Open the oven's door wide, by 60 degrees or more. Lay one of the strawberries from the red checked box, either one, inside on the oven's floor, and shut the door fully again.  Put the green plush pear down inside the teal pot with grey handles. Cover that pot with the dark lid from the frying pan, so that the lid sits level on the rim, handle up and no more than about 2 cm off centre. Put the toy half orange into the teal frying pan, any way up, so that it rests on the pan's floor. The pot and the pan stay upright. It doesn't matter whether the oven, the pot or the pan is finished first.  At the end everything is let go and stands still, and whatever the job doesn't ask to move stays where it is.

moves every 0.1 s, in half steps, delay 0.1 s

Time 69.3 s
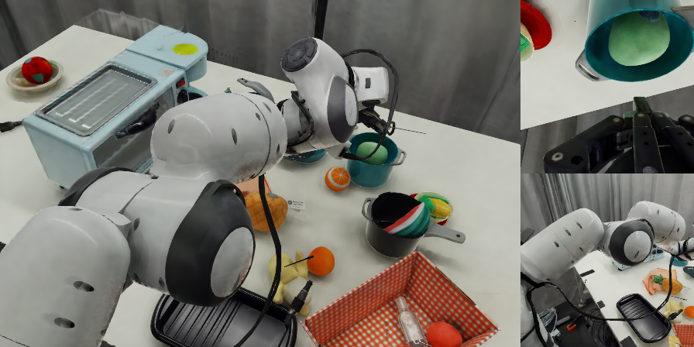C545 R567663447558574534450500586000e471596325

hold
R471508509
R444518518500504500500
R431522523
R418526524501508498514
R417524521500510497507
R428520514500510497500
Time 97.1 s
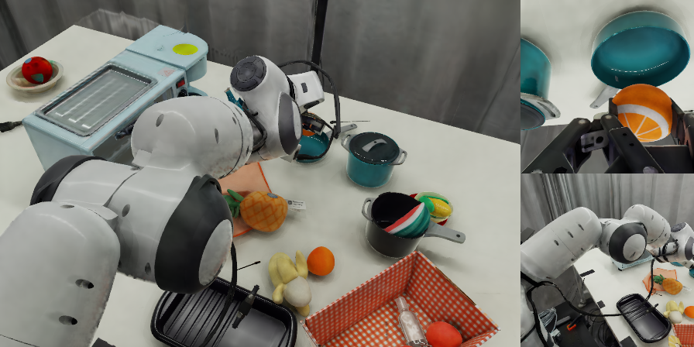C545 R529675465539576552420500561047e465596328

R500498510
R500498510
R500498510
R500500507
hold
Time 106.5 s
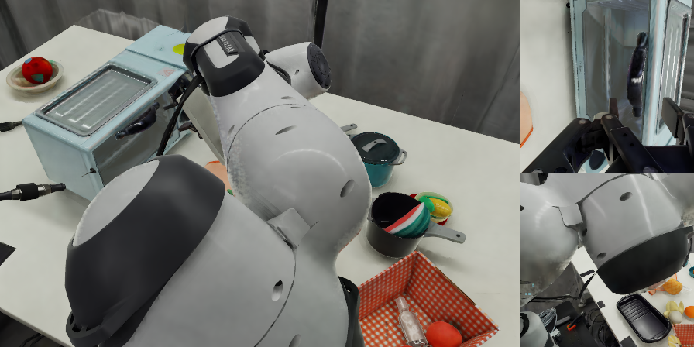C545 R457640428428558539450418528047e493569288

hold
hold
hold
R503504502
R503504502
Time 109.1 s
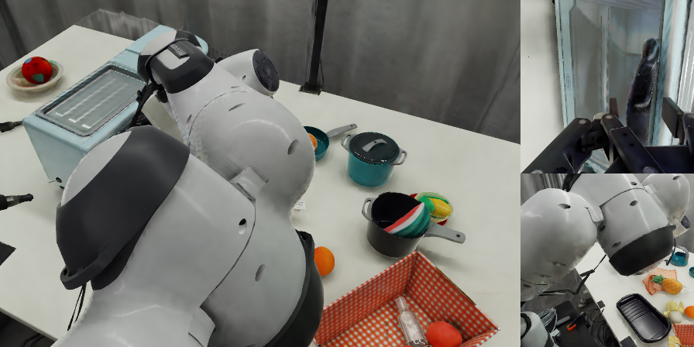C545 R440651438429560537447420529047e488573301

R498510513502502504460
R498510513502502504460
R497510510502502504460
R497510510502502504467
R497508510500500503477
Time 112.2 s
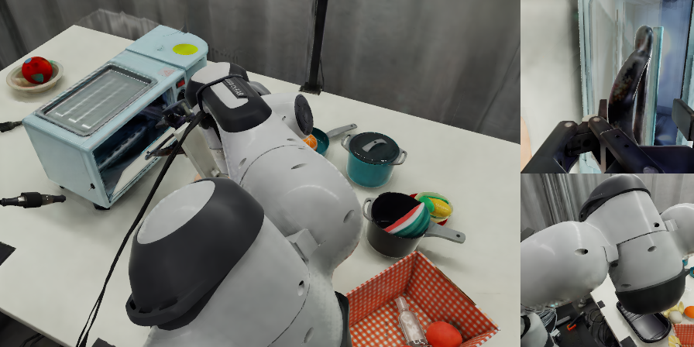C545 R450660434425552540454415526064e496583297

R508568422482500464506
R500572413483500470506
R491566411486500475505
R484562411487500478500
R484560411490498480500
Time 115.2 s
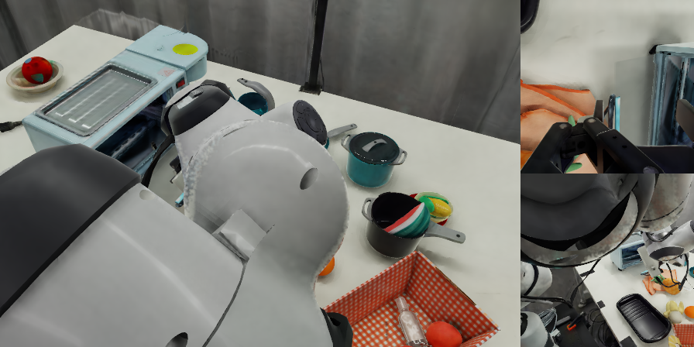C545 R464661397441575531435434536071e487554274

hold
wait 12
R525500486496490495500
R550500470491480488500
R566502461489478484500
R584504453487474478500
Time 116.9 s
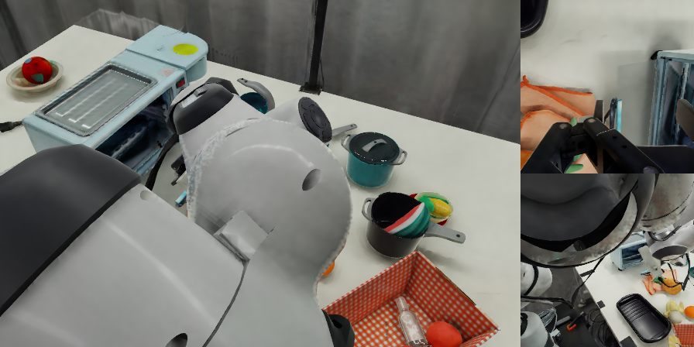C545 R466661395440575527433434534071e487554274

R589504446485472474500
R582504449486472472500
R585502449486472472500
R586502447484472471500
R586502447484472471500
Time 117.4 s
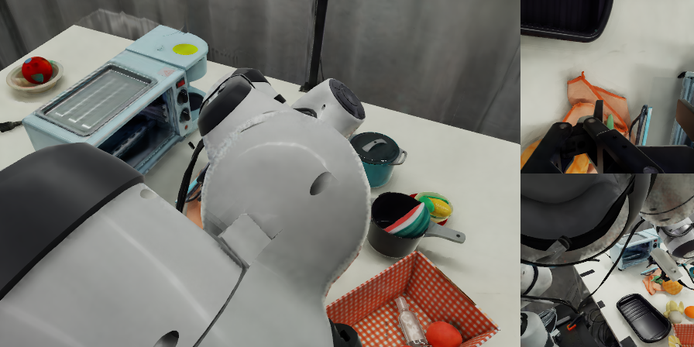C545 R480662386445582513422444526071e487553274

R589502446484472471500
R593502444486470472500
R594500443486470472500
R597500442486470472500e475484521
R598500441484470471500e475484521
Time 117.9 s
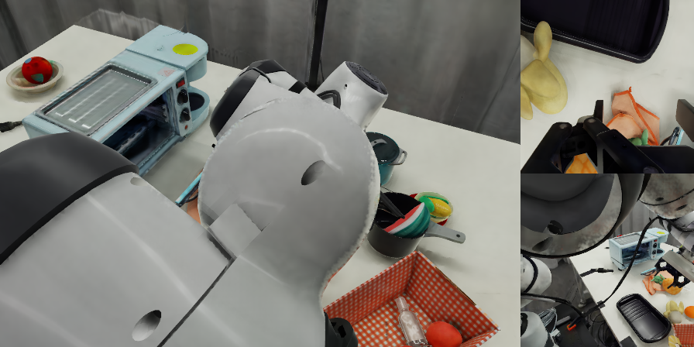C545 R495662376455589498412456515071e485552275

R597498442484470471500
R596496441484470471500
R596494441484470471500
R596496441485470474500
R597496442485470474500
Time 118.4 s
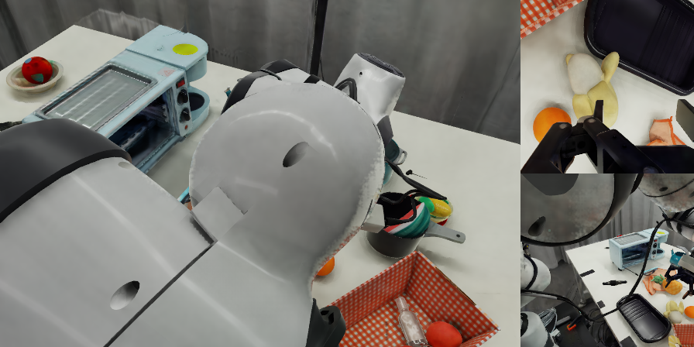C545 R511663366469594484405468502071e484552276

R597496442485470474500
R596496444485470474500
R594494443485470474500
R594492443485468474500e478486513
R589492446485470474500e476484512
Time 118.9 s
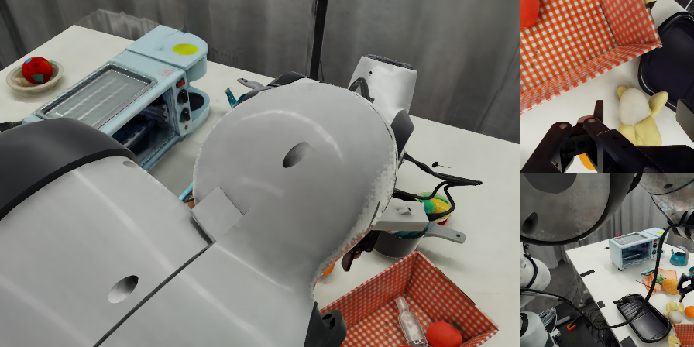C545 R527663355484595472403480487071e484552277

R589490446484468471500
R586490451486468472500
R579490457487470473500
R558494468490478480500
R549496474493480482500
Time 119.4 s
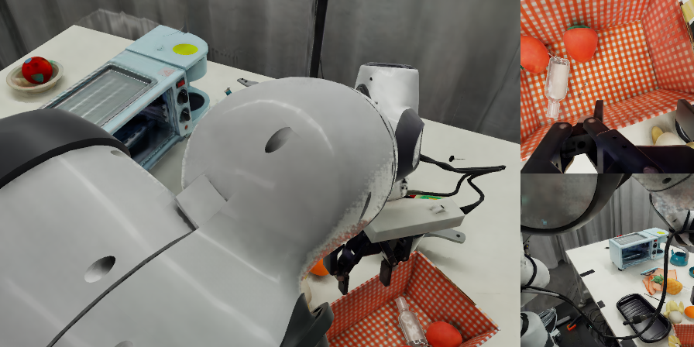C545 R542663345502592462405490472071e482551278

R541498478493480482500
R540498480496482482500
R536496482495484484500
R532496484496484485500
R528496486498486486500
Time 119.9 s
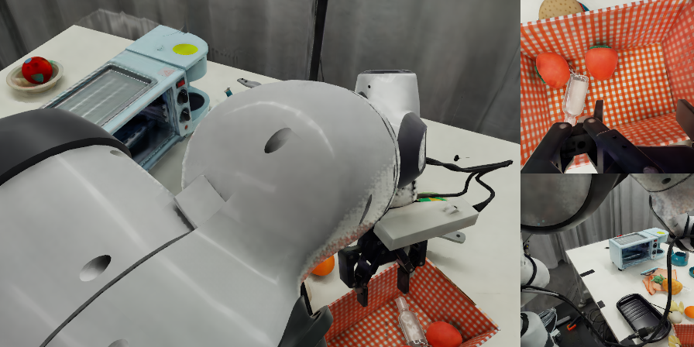C545 R548663341510591459407494465071e482550277

R527496487498486486500
R527496487497486488500
R527496487497486488500
R522498491498488489500
R516498495500490490500
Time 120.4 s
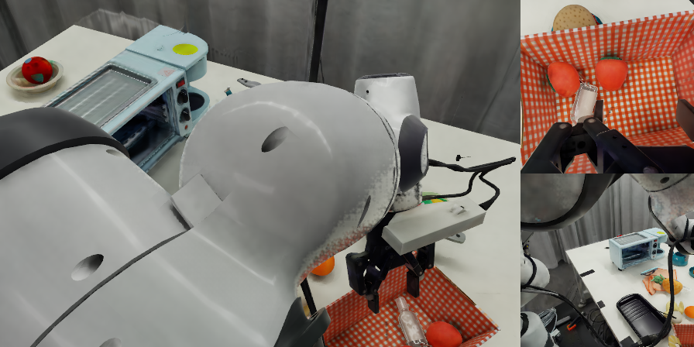C545 R551663339514589458408496461071e482550277

R511498498500492490500
R508498499502494491500
R508496499502494491500
R508496499502494491500
R506496499500494493500
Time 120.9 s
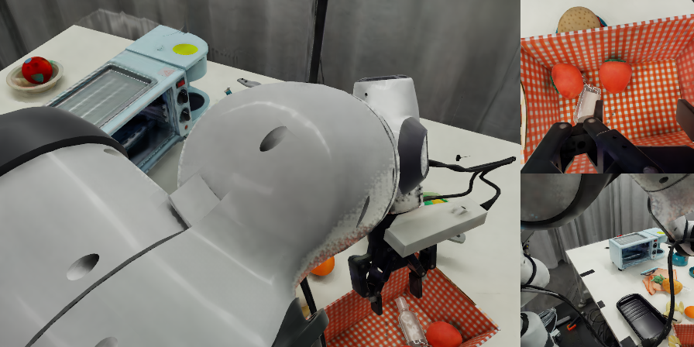C545 R552663339517589458409498459071e481550277

R503498500499496494500
hold
hold
hold
hold
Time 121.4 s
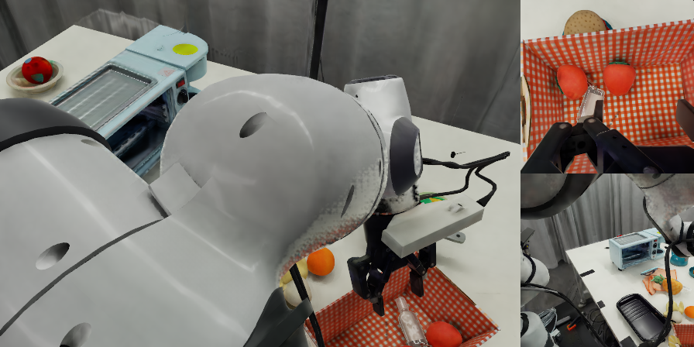C545 R553662339520589458410500457071e480549277

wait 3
R512528494500506500500
R525554486502512501500
R533576482502514501500
R533594479500510503500
R528598479500506503500
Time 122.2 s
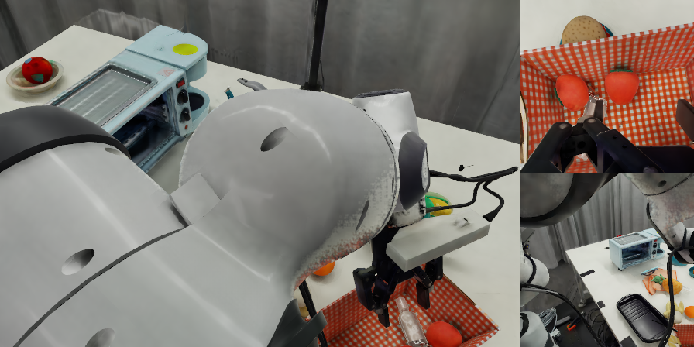C545 R555667335519588457408501461071e482550277

R522584487
R517572490
R514560491
R513552492
R512546494
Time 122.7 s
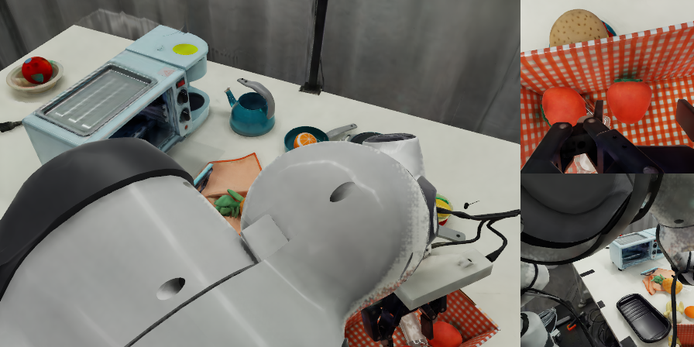C545 R559681330518588457407500462071e488556277

R508534499
R506530499
R506526499
R506526499
R506528499
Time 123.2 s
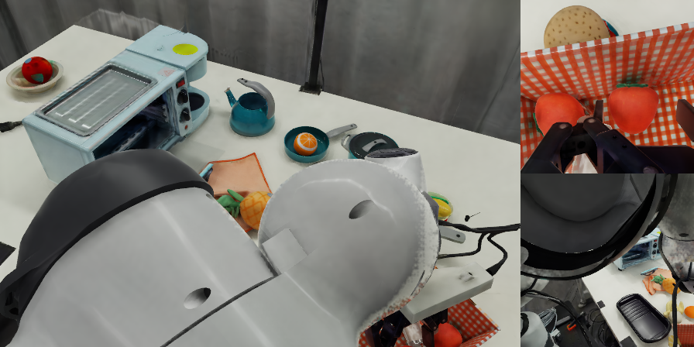C545 R560685328518588457407500462071e490558277

R504530498
R505530496
R504526498
R503520502
R502516504
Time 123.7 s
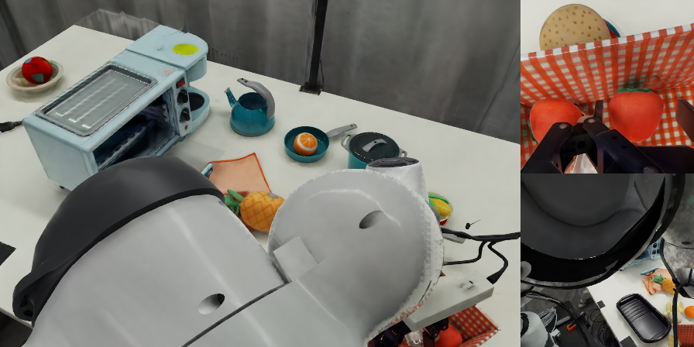C545 R561689327518588457407500462071e491559277

R501512506
R501512506e502506507
R501512506
R501510506
R499508504
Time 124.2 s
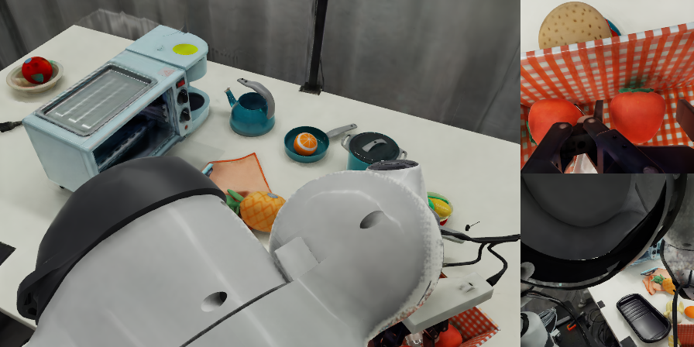C545 R561689327518588457407501462071e491560277

R501504506
R502500504
hold
hold
hold
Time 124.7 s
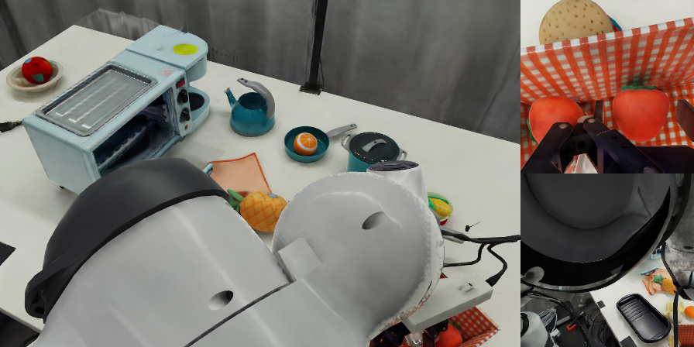C545 R561690328518589457407501463071e492560278

hold
hold
hold
hold
hold
R500498497499500502460
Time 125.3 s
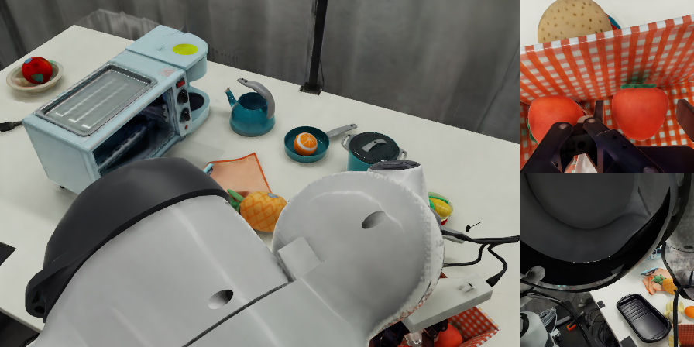C545 R561690328517589457407500463071e492560278

R500498497499500502460
R500498497499500502460
R500498497500500500460
R500498497500500500460
R500500497500500500460
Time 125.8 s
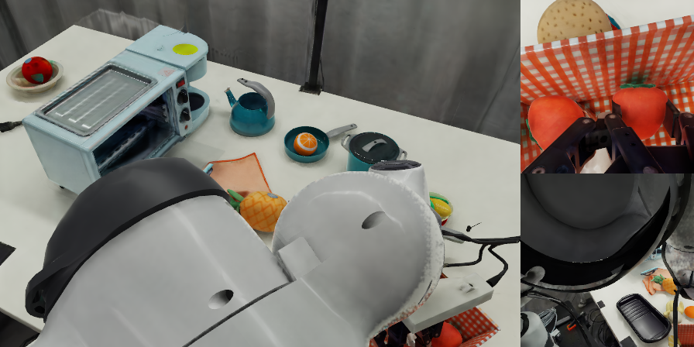C545 R561690328517589457407500463042e492560278

R500500497500500500460
R500498497500500500460
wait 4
R491458518
R483416537
R476376557
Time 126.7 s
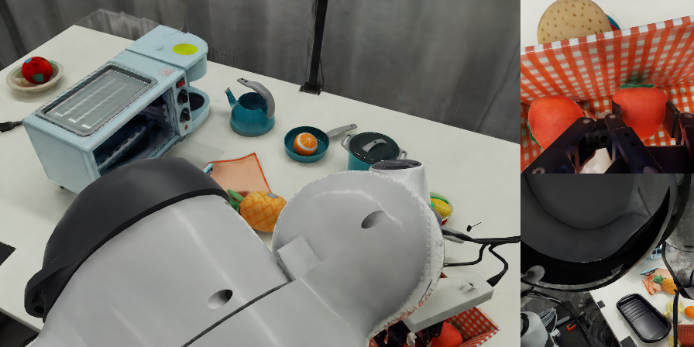C545 R561689328516589457407500464042e491560278

R473350567
R457356575503496500490
R443372580505496504490
R431416576511494508490
R428454571516492512490e460468503
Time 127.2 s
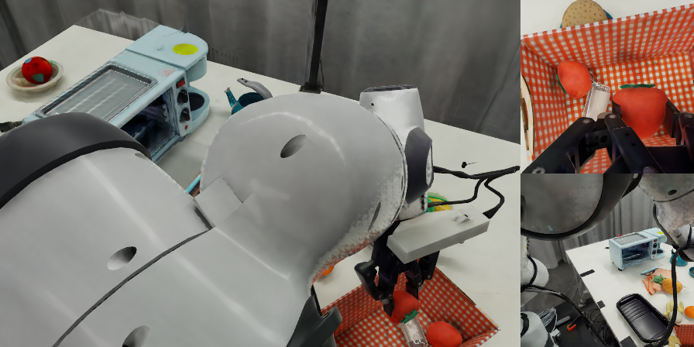C545 R553665342515590460407499463042e483552279

R428480564521492515490e468474499
R427494558522492514490
R427498558523492512490
R426498560523490512490
R444496543518492509490
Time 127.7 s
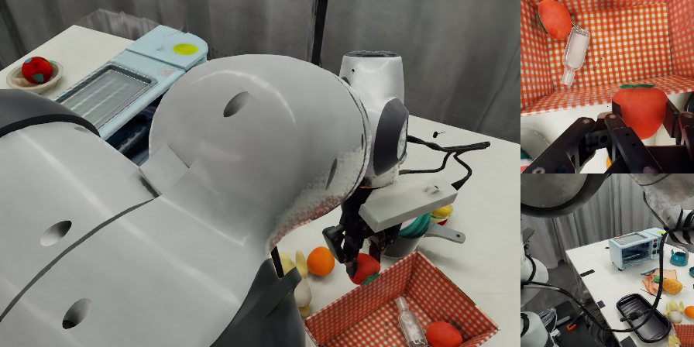C545 R538662357506596473410494457042e478549280

R445496541517494507490
R442496544517494507490
R434496553520494510490
R448496541516494505490
R445494541516496505490
